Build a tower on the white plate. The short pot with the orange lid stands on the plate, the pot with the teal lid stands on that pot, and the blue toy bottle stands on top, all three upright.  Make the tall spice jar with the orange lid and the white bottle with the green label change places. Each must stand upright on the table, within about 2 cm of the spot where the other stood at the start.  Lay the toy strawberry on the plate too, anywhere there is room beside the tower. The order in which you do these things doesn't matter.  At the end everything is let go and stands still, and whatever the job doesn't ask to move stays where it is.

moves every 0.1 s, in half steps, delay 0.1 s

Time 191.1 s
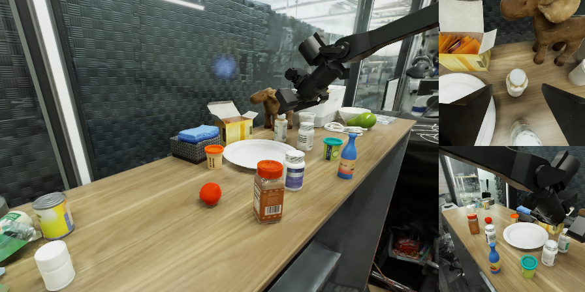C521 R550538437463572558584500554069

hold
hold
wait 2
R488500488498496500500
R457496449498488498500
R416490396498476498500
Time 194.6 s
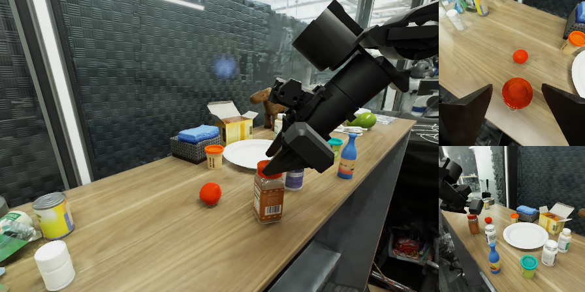C521 R515539341437576517526500597069

R502512500
R500512498
R500510498
R500510500
R500506500
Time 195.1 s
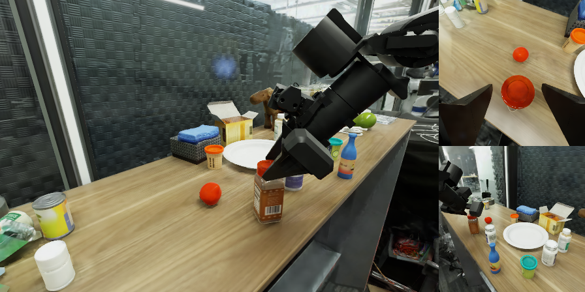C521 R515541340437576517526500597069

hold
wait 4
R498506498500500500494
R500510498500500500494
R500506500500500500489
R500500502500500500489
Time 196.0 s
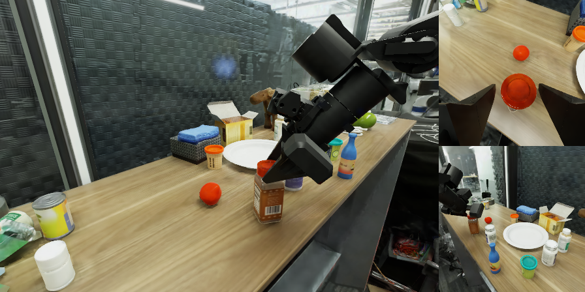C521 R515542340437576517526500597059

R498498500500500500489
R500500500500500500489
R500500500500500500489
R500500498500500500489
R498488498500500500494
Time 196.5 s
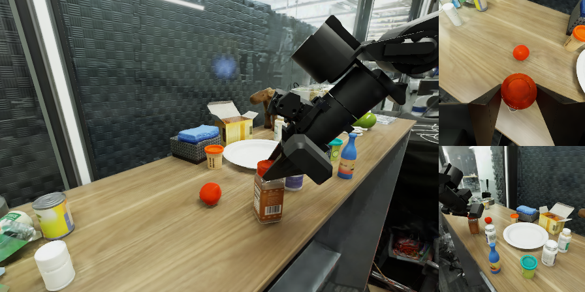C521 R515543340437576517526500597041

R496478498500500500489
R496480498500500502494
R492480500500500502494
R486476496500500500494
R490480496500500500505
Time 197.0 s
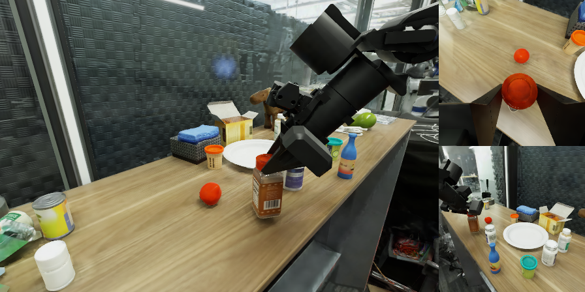C521 R514539340437576516525500597039

R496490500
hold
hold
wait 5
R490498496
R460494487500496500500
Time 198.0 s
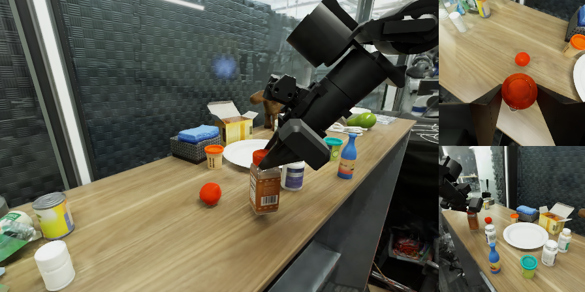C521 R513537340438576516525500597040

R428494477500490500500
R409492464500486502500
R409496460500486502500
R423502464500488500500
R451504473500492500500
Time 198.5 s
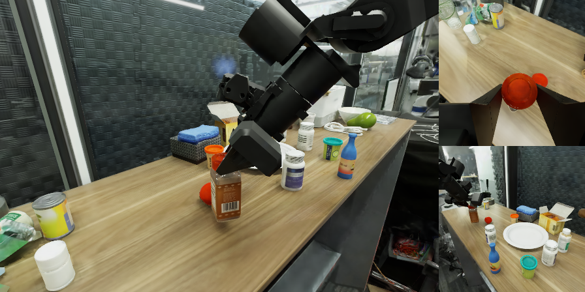C521 R494536333436576511517500599040

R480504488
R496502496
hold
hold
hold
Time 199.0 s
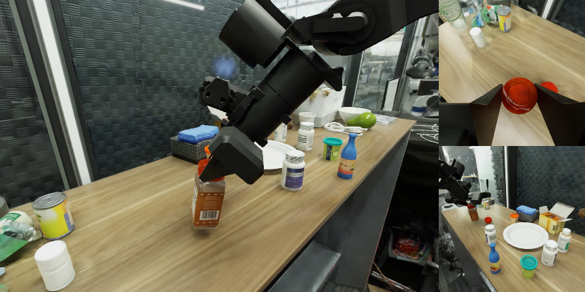C521 R490537330436576510515500599040

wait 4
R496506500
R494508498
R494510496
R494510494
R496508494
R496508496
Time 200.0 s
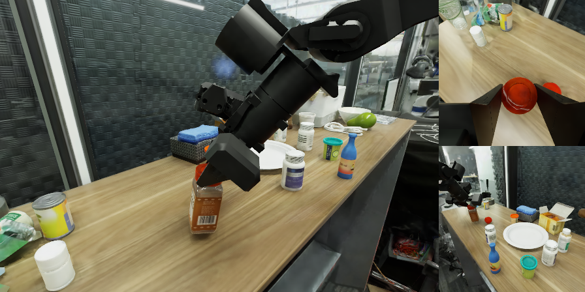C521 R489539329436576509514500599040

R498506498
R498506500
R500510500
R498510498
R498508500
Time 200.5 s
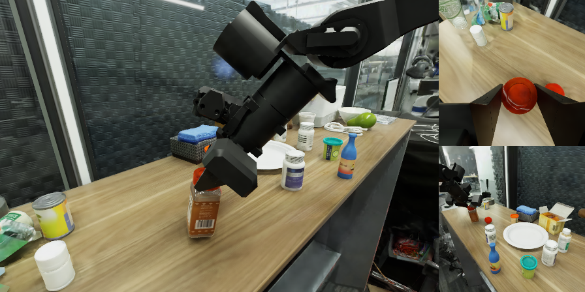C521 R488540329435576509514500599040

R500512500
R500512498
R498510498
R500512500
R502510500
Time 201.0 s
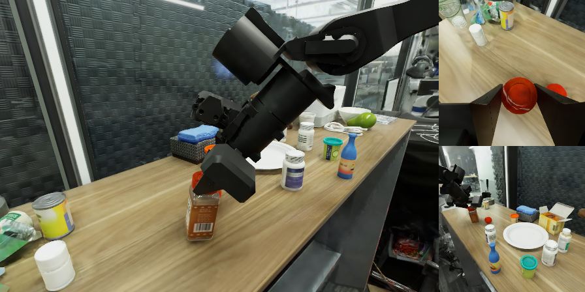C521 R488542329435575509514500599040

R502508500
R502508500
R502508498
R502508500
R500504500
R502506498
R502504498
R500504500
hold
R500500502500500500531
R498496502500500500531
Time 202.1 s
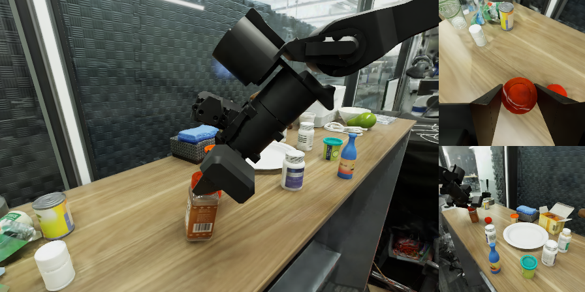C521 R488542329435575510514500599045

R500500500500500500520
R496488500
R498480500
R498468502
R498462502
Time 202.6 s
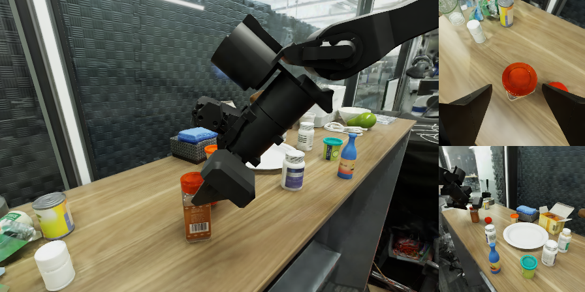C521 R488543329436576510514500599070

R498460502
R498460502
R498460502500500502500
R498462502
R498462502
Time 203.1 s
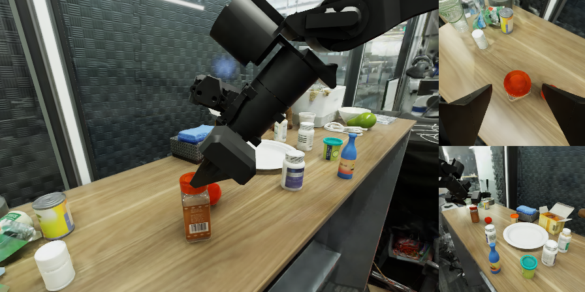C521 R488536329436576509514500599070

R498476500
R498484502
R498490500
R498490502
R498490502
R498490502
R500492502
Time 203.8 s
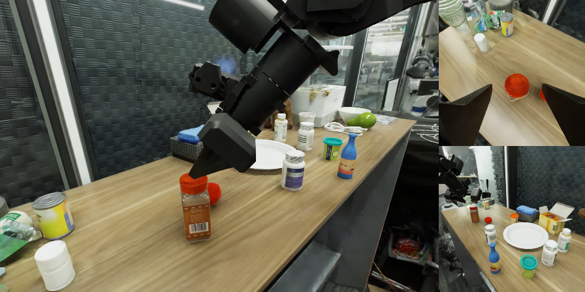C521 R488533329436576509514500599070

R500496500
hold
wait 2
R497504528500496504500
R494510588500484516500
R503516640501476526500
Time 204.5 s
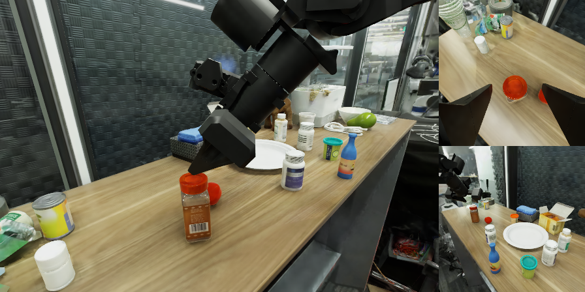C521 R487532333433574507512501599070

R514512626506480524500
R511506558504490512500
R500500506
R498498496
hold
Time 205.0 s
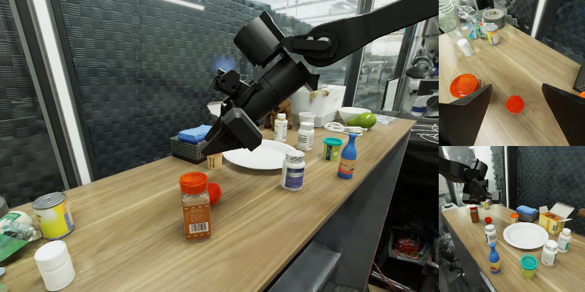C521 R488534351424565501501500600070

hold
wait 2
R500514500
R500526500
R500522502
R500520504
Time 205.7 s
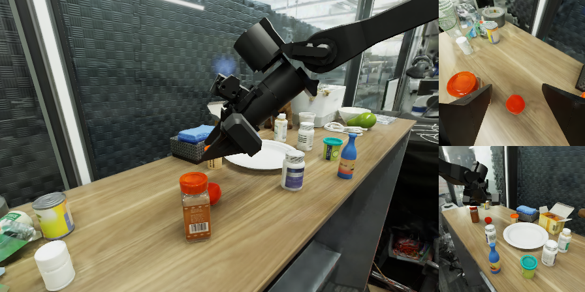C521 R489537351424565501501500600070

R500522502
R500518500
R500522500
R500524500
R498520500
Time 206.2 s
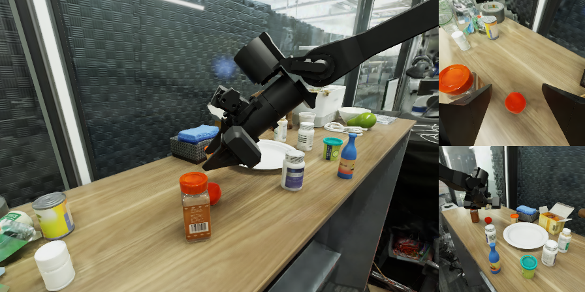C521 R489542352424565501501500600070

R500522500
R500524500
R500522500
R500520500
R498518500
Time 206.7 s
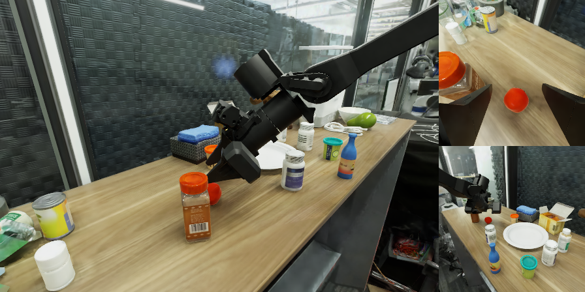C521 R489548351424565501501500600070

R498522500
R500520500
R500518502
R500520500
R500516500
